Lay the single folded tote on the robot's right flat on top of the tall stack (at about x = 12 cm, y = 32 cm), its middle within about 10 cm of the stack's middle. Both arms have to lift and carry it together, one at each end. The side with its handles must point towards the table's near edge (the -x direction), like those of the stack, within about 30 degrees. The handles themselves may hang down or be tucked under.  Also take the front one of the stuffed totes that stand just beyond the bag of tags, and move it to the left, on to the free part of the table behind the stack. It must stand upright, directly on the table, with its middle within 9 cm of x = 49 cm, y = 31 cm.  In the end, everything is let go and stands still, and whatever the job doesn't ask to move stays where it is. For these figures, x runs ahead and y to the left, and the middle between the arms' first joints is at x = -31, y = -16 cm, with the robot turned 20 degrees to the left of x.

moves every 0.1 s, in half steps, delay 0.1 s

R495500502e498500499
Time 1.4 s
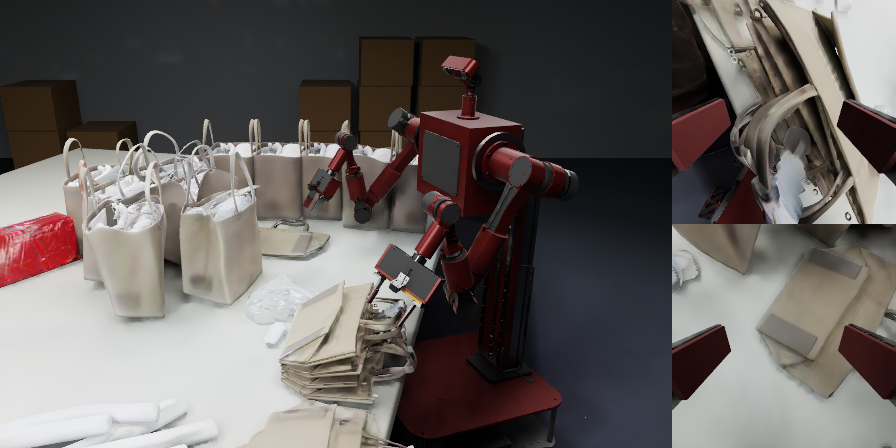C520 R471677783448583480467502594092e523690815 L528676579447583482426466558092e586687614

R487500506e496498499 L499498497
R470498512502498501500e489494496 L499496497
R451494522504498501500e484492496
R438494530504500501500e477488493
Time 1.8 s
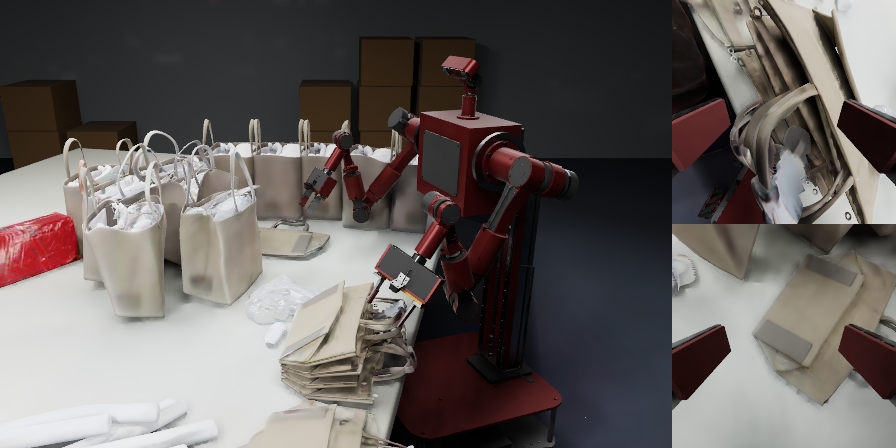C520 R466676785448583480466501594092e521689814 L528676579447583482426466558092e586687615

R427494537506500502500e473484492
R417494546506498500500e467480492
R409496556509496499500e463476490
R406500563509496499500e461474490
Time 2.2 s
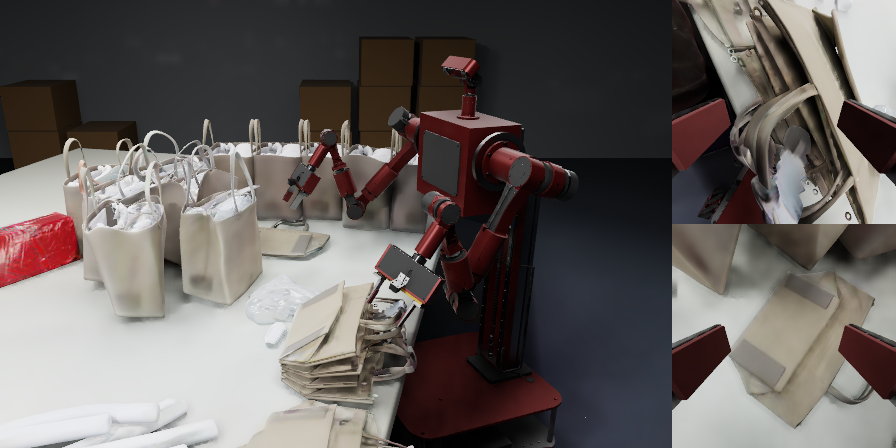C520 R448674794447583483465496593092e515685812 L528676579447583482426466558092e586687615

R408506568509494499500e463474490
R409514571510492497500e460470492
R413520572513490494500e459468491
R418528570513486494500e457464490
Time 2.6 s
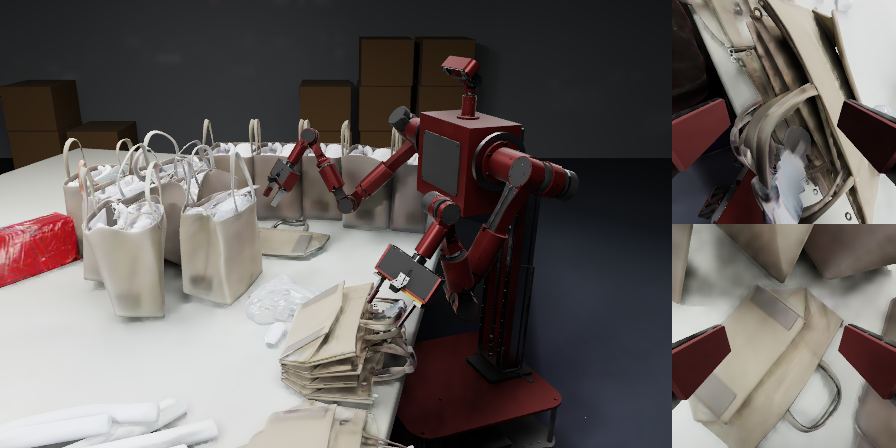C520 R428675809448585487459489591092e507679810 L528676579447583482426466558092e586687615

R425534568514482492500e459464491
R433540560514480490500e460462493
R440544552512478492500e462462494
R446548542512472492500e464460493
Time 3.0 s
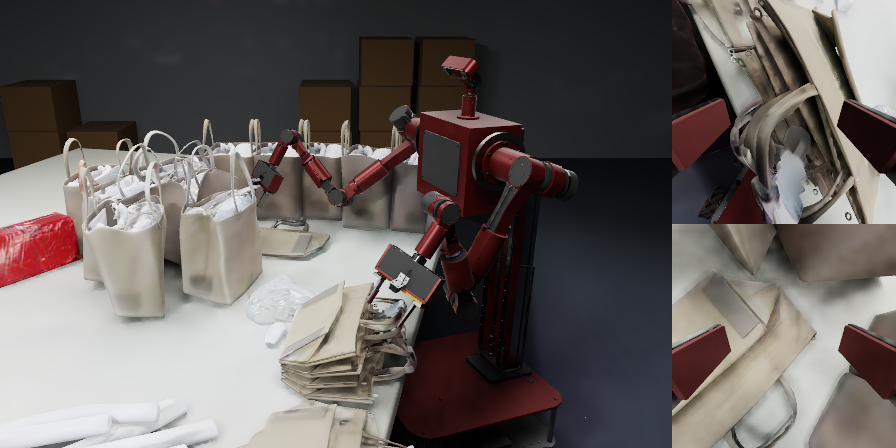C520 R412682823454588489447483583092e498671809 L528676579447583482426466558092e586687615

R453550529512470490500e464460493
R459550519511468489500e468460494
R465548508510466491500e470462495
R470544500508464495500e474466495
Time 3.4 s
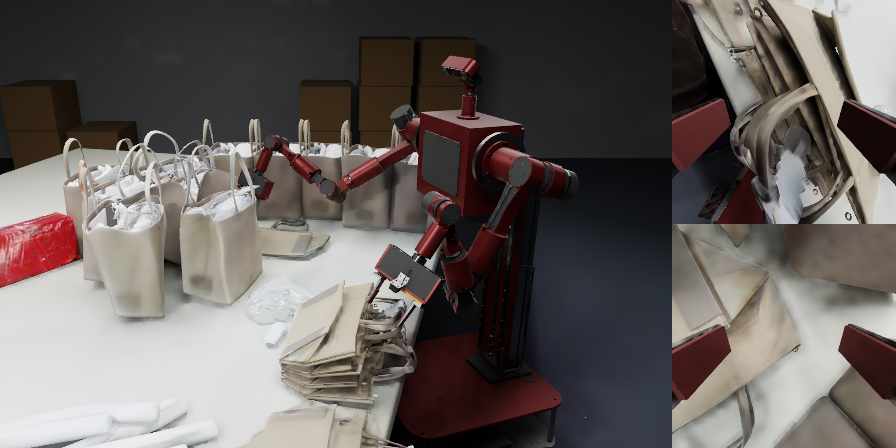C520 R402692829463592487428480566092e490662808 L528676579447583482426466558092e586687615

R475540493508464495500e478468496
R478534485508468495500e479470499
R481528482506470496500e484474498
R487524484505472498500e485476499
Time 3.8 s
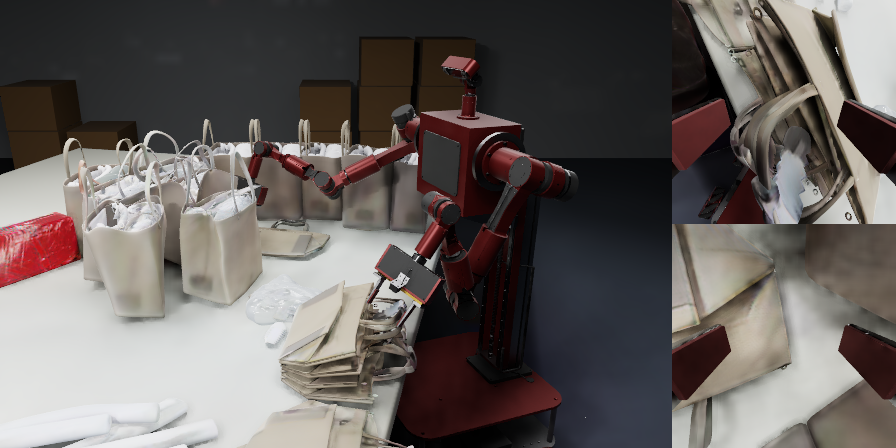C520 R396700828469594484413479545092e486655807 L528676579447583482426466558092e586687615

R490518486504478500500e490482498
R494514487503484499500e492488499
R497510490501490498500e496492500
R501506496e497498501
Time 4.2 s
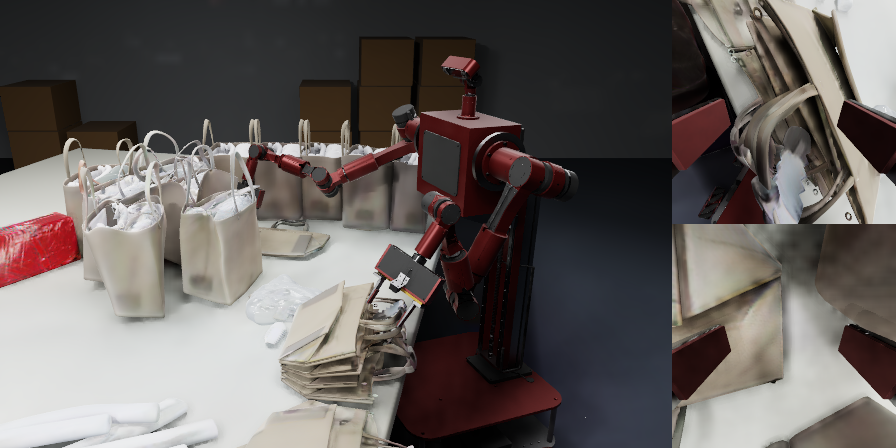C520 R393703825472594482408479532092e483652807 L528676579447583482426466558092e586687615

R503504499
R503504499
R504504500
R504504500
R504504500
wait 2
R500512500500498500462
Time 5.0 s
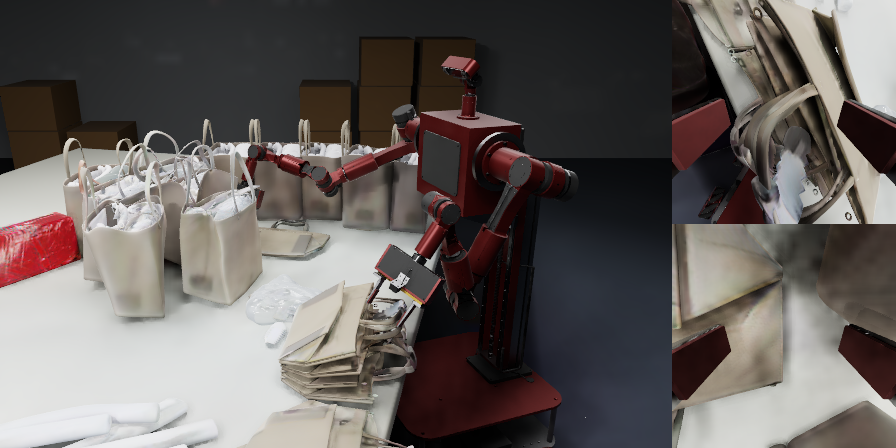C520 R393703825472594481407479531092e483651807 L528676579447583482426466558092e586687615

R497524501500498500462
R497528501500498500485
R499528502
R499530502
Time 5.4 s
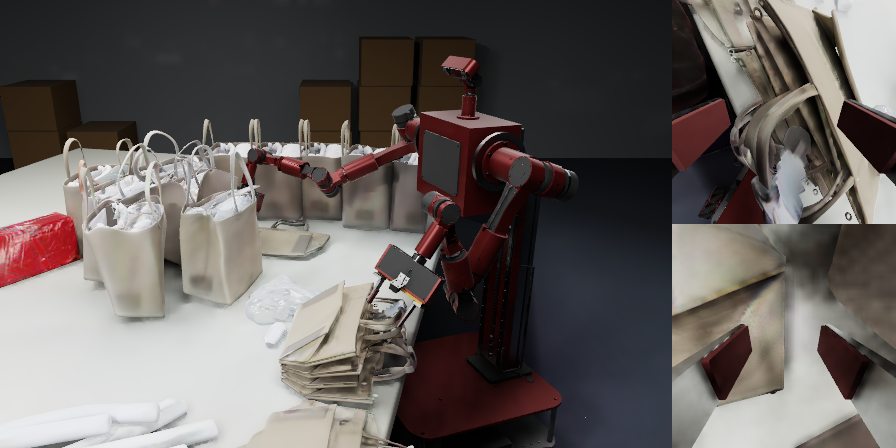C520 R393708825473594481407479529055e484652808 L528676579447583482426466558092e586687615

R499530502500498500500
R497528501
R497528501500498500500 Le493498512
R499516502e504508518 Le493498514
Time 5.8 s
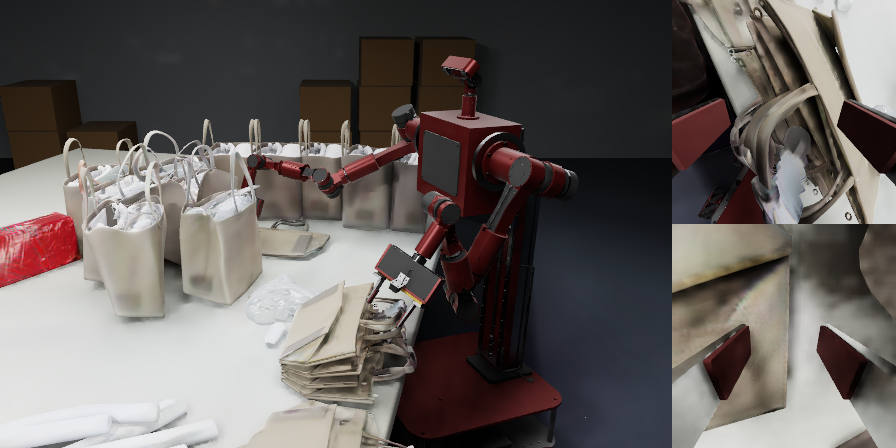C520 R392714825473594481406479528054e484654810 L528676579447583482426466558092e586687615

R501506503500498500475e505506515
R501506503501498498475
R500504500500500500477
R500504500500500500483
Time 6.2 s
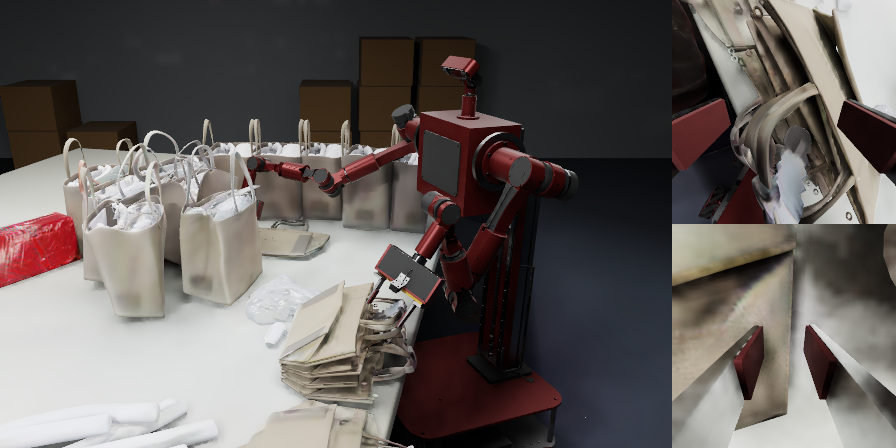C520 R392716825473594480406479528026e485654812 L528676579447583482426466558092e585687616

R502506501500500500479
R500504500500500500483
R500502500502500501491
R500500500502500501491 Le495498509
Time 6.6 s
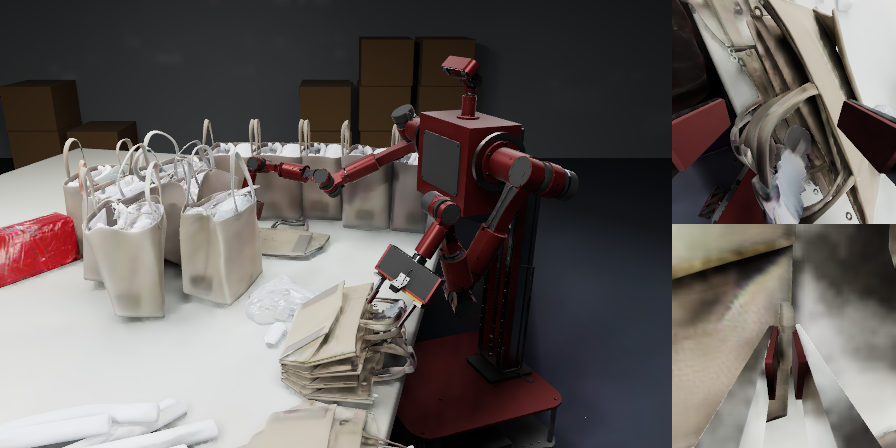C520 R392716825473594480406479528009e485655812 L528676579447583482426466558092e585686616

R513500500499504497491 L499492502500500500490e488494510
R525498501499510497491 L498484506501502503490
R530498500499512497491 L497480507
R529500496497510497491e520528492 L499480508501502503500
